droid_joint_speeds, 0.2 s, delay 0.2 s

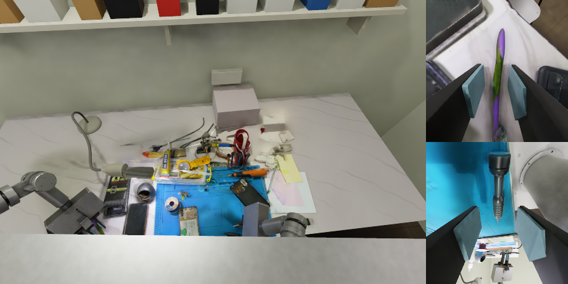R joints 98 -90 30 86 17 -67 -23, 221 -91 41, 6 43 -90, -99 15 1, 42. L joints -92 -53 129 -85 -62 72 109, 233 426 24, -30 -37 -88, -79 62 1, 28. Torso joints 69. Base. Camera 78 1 830, 57 0 -82, 1 -100 1

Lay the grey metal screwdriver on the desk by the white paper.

[0.01, -0.03, -0.02, -0.12, -0.05, 0.11, -0.01, 0.71, -0.03, 0.19, -0.06, -0.26, -0.11, 0.14, -0.12, 0.65, 0.000, 0.000, 0.000, 0.00]
